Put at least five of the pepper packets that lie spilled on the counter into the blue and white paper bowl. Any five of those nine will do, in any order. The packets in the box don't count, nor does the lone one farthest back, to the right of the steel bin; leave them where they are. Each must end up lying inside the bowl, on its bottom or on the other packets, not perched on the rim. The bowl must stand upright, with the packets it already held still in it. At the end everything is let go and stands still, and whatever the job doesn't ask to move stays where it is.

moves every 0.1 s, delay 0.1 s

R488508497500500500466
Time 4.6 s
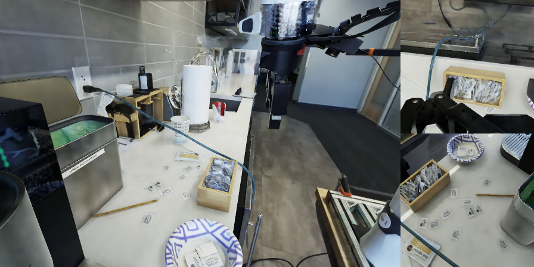C524 R540537356513598517480520404088e647454321

R476517495500500500466
R476516495500500500469
R469521493499500500479
R463522492499500501488
R456524491498500502500
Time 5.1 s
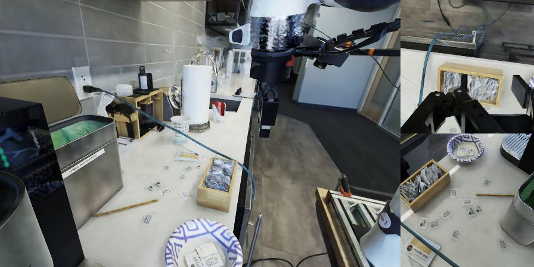C524 R535543354513598517482520404056e642452323

R464518492
R463519492
R461521491498500501500
R458522490498500502500
R455526489497499502500
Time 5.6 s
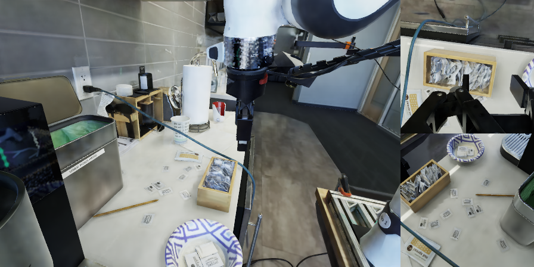C524 R523551352512598516483518403055e629450326

R454528489497499502500
R456526490497500502500
R456526490497500502500
R455527490496499502500
R460523491497499502500
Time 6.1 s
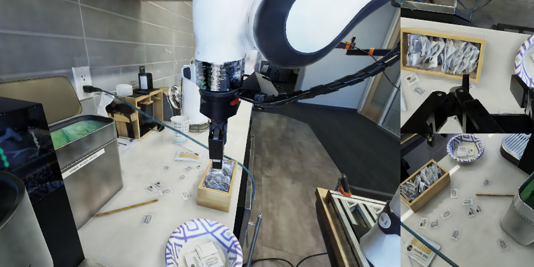C524 R510561349509599513485514402055e615451330

R459525491497499503500
R458526490497498503500
R456528490496498503500
R463523492497498503500
R462524492497498503500
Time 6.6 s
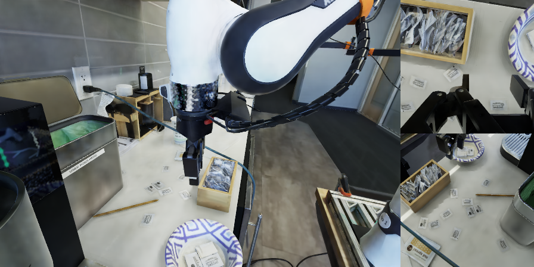C524 R498571346506599509487509401055e602454334

R460526492496497503500
R459526492496497503500
R457530491496496503500
R457533491495495503500
R463528493496496503500
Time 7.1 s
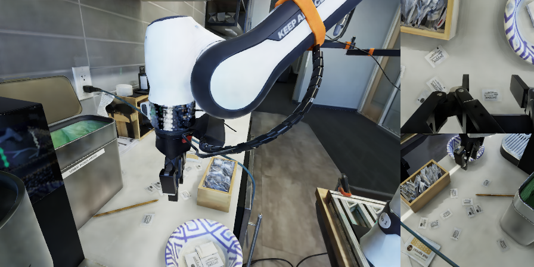C524 R486581343503600504489505401055e589458337

R465527494497496503500
R468525494497497502500
R472520495498497502500
R475518495499497502500
R478516497
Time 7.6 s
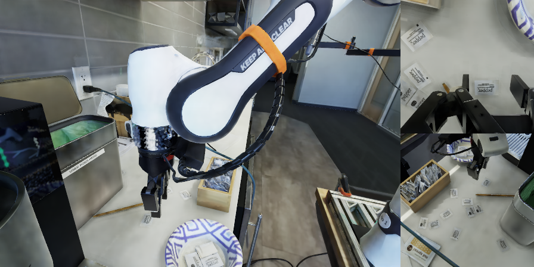C524 R477591341501600500492501400055e579465340

R481514498
R483512499
R486510501
R487509502
R489509502
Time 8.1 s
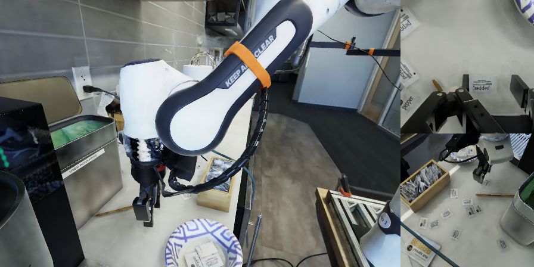C524 R474597339501600499493499400055e574469341

R489509502
R490509502
R491506503
R491503504
R492501504
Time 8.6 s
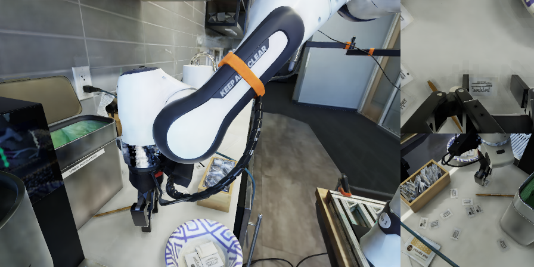C524 R472600338501600499493499400055e572470342

R492499504
R493499504
R493499504
R495500503
R496500502
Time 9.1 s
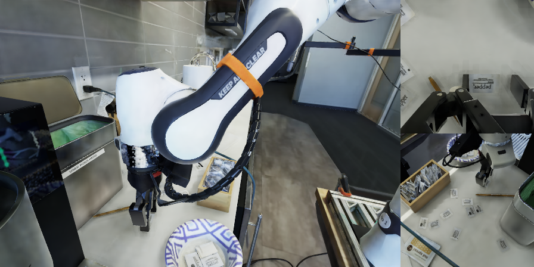C524 R471600339500600500494500400055e571471342

R498501501
hold
hold
hold
hold
hold
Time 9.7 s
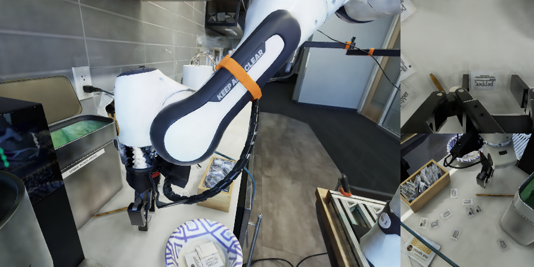C524 R470600340500600501494500400055e571471341

R500500501500505500500
R499500503500510500500
R499503503500509500500
R499505502499506500500
R499508500
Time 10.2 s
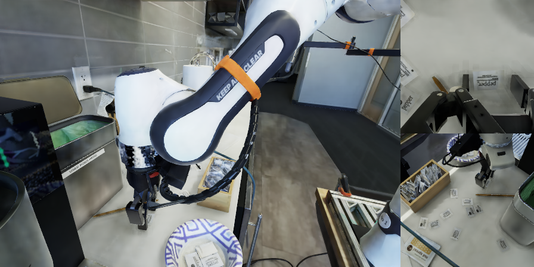C524 R470600340500600501487501401055e571471341

R499509499
R499509498
R500500500500500500500
hold
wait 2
R500500500500500500460
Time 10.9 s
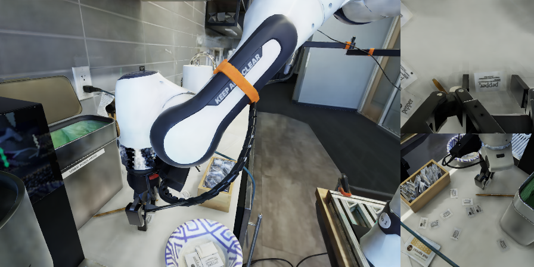C524 R470602341499600501485501401055e570472341

R500501500500500500460
R501502500500500500460
R503503501500500499460
R503504501500500499462
R503504501500500499462
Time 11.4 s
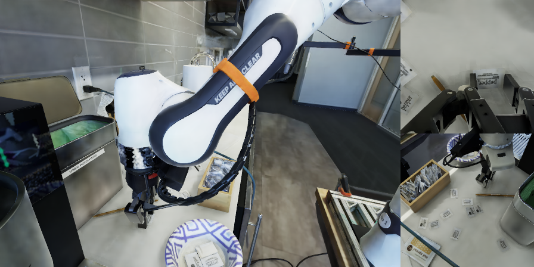C524 R469601340499600501486501401038e570472341

R503504501500500499462
R503504501
R503504501
R503504501
R503504501
R503504501
R503504501
R503504501
R506491497
R510477492
R524462481500497499490
R539447470500494499490
R549445464500490499490
R555450463499487499490
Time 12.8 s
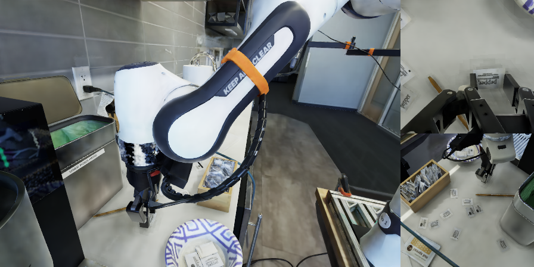C524 R472596337499600502488501401038e574469340

R555460468499486499490
R556472471498483499490
R555481472498481499490
R547486476498483499490
R542493477498482500490
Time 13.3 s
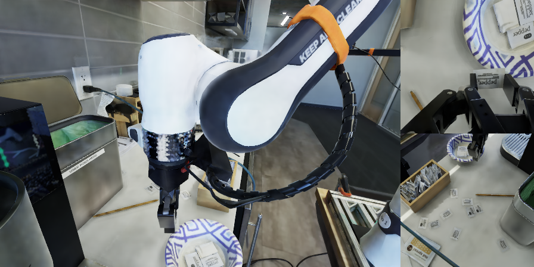C524 R488587326501600502505502400038e588459335

R537498479498481501490
R530500482498484502490
R525503485498485502490
R519504488498487502490
R516504489498488502490
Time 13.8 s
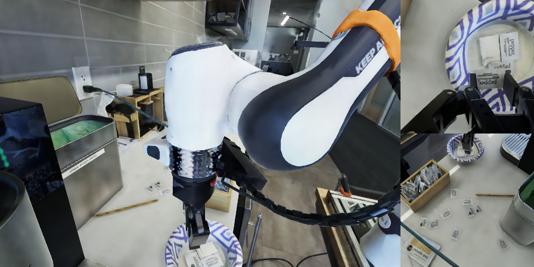C524 R499590320502600502524501403038e594456332

R512502491498491502490
R509501492498493502490
R506500493498495502490
R504500494498496502490
R504501494499497502490
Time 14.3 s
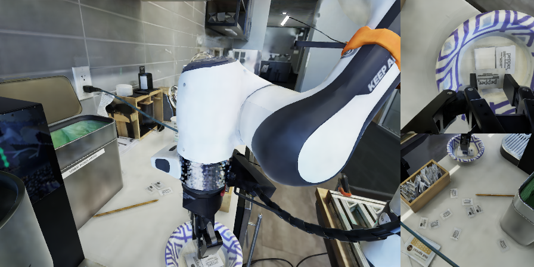C524 R503593318502600501531501405038e594456332

R503501494499497501490
R502501494499497501490
R500502494499498501490
R499500495499498502514
R499499496499498502512
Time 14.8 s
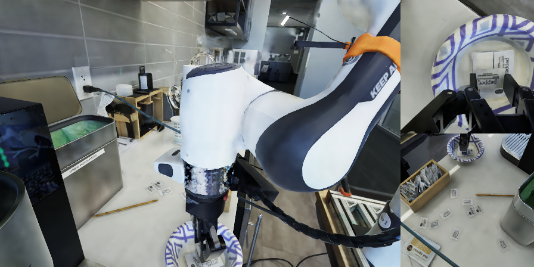C524 R504595318502600501531500405038e593456332

R499497496499498502512
R499496496499498501506
R499496497
R499496497
R499496497
R499496497
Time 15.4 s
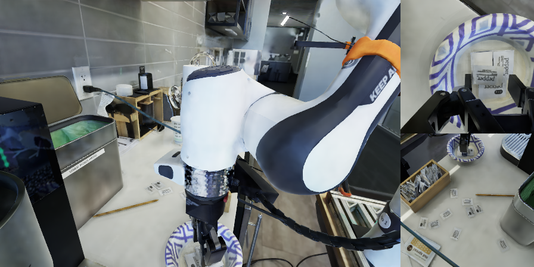C524 R504596317501600501532500405049e593457332

R500496498
R500497500
R500497501
R500497502
R501498502
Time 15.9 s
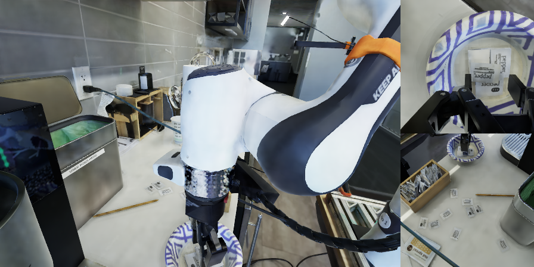C524 R503595316501600500533500406049e593456332

R501498501
hold
R502500500
R502501500
R502501500
R502501500
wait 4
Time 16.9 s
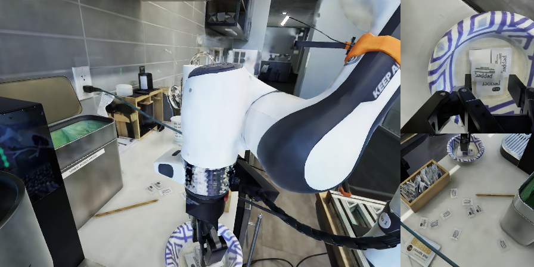C524 R503595317500600500533499406049e594456332

R497486505500499501500
R494472509
R487466520500497502500
R480465529499495502500
R478472531499495502500
R474482535498494502500
R471491538497493503500
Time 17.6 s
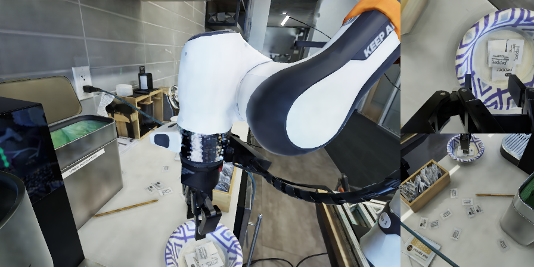C524 R499584324498600499537500407049e599454332

R473496533497493502500
R470502534497491503500
R467507535496490503500
R464510537496489504500
R467511531496491504500
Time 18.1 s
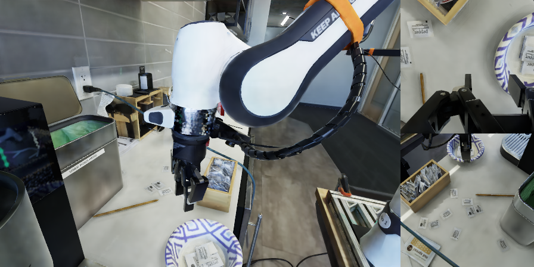C524 R492581337494600496546499411049e597455336

R464515532496490505500
R462517533496488506500
R461518534496487507500
R459521537495487507500
R458524539495486508500
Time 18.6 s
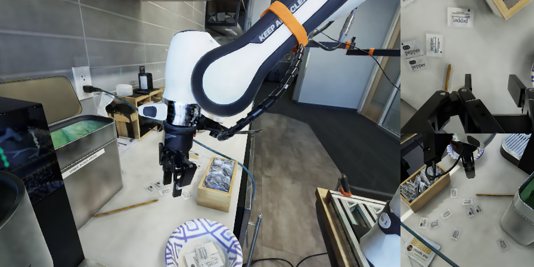C524 R483583349489599490558498419049e591458341

R462523532496488507500
R462526530496488507500
R464526525496489506500
R468523519497491505500
R470523517498494504500
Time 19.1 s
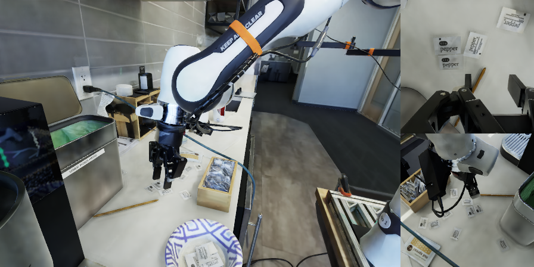C524 R475589361485597484570499429049e583464349

R473523514498497503500
R475522511499498503500
R478519509
R480519508
R482518507
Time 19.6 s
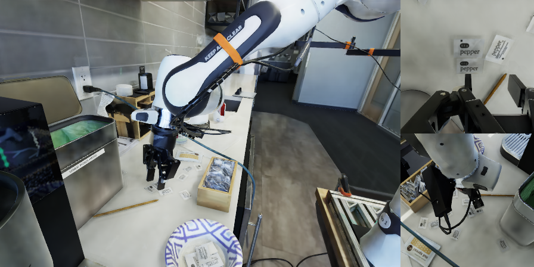C524 R470594365484597481573499432049e578469353

R484518507
R484518507
R486517507
R487517507
R487517507
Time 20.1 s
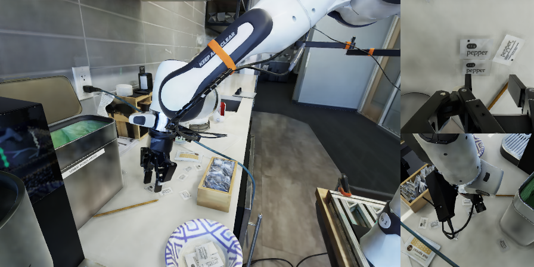C524 R468596365483597480573499432049e576471355

R488515506
R489513506
R490512506
R491511506
R491510506
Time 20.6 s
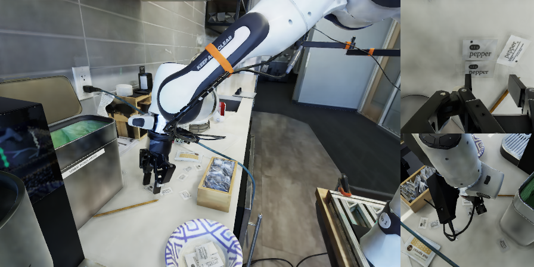C524 R467598365483597480573499431049e574472356

R492510505
R495508504
R497505503
R499501502
R500498501
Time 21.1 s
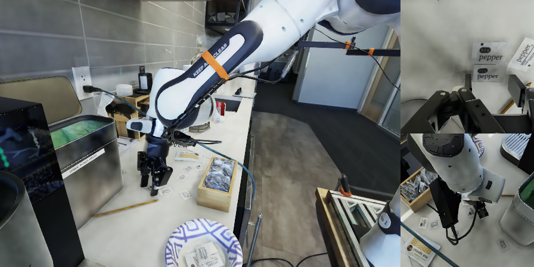C524 R464601367482596481573500432049e572475357

R501497500
R502498499
R503499499
R503499499
R503498499
R503498499
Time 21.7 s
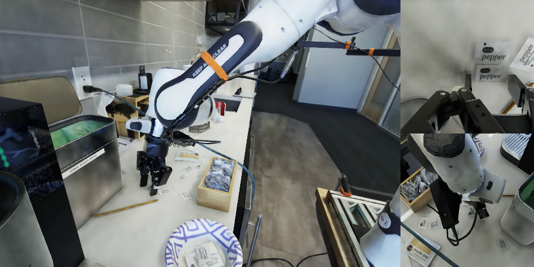C524 R464601367482597481573501432049e572475357

R503498499
R503498499
R503498500
R503498500
R503498499
R503499499
R502499499
R502500499
hold
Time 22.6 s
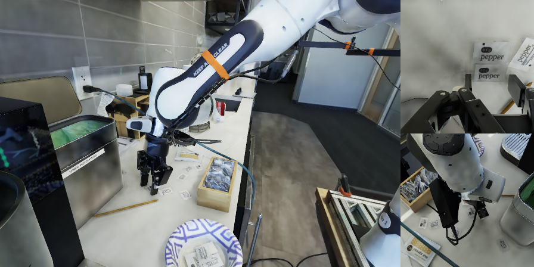C524 R464600367482597482573501432049e573474356

hold
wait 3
R498501499499498500500
R497503499499496500500
R497504499499496500500
R496505500499496500500
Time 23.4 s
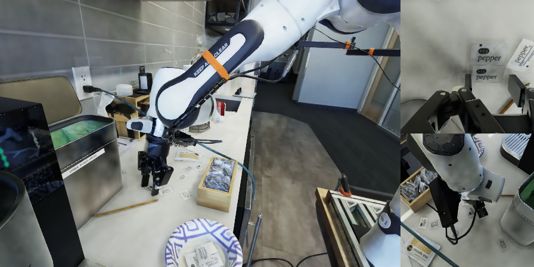C524 R465601367483597481573500432049e573474356

R495506500500496501500
R494508501500497501500
R494509501500497501500
R494510501500497501500
R494512501500497501500
R494513501500497501500
R500500500500500500500
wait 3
R500500500500500500460
R500501500500500500460
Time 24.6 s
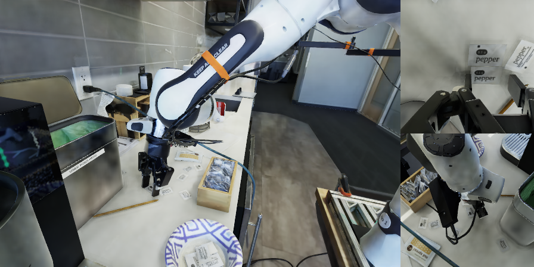C524 R466601366483597481574499432048e573474356

R500501500500500500460
R501503500500500500462
R501503500500500500463
R501503500500500500463
R501503500
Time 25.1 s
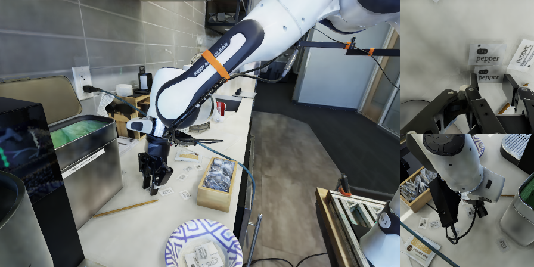C524 R465601366483597481574500432036e573474356

R501503500
R501503500
R501503500
R501503500
R501503500
R501503500
R501503500
R506490496
R512477493
R521466480500501500490
R528456469500503500490
R531456460500507499490
R533460457500509499490
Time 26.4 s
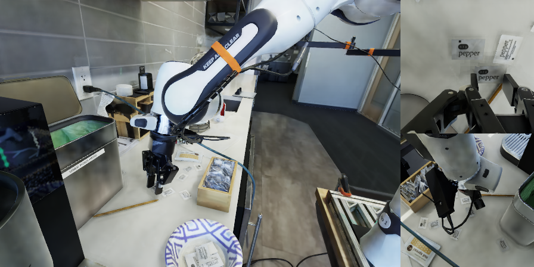C524 R471595362484597482573499431036e577469353

R528468464500509499490
R526475464501512499490
R524478464501515499490
R524480461501517499490
R516483470501513500490
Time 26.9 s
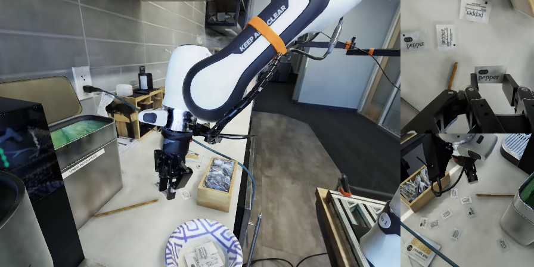C524 R482588348486598485562497422036e588460344

R516484470502515500490
R517485469503518500490
R514487472503516500490
R516490468504519500490
R517491465504522499490
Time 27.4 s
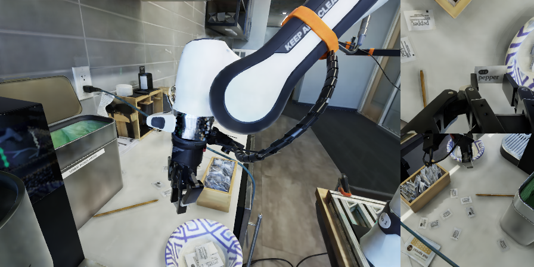C524 R490586336488599489545496411036e595456337

R518495463504525498490
R517498463503525498490
R510497473503518500490
R506500478502516500490
R503502483502514501490
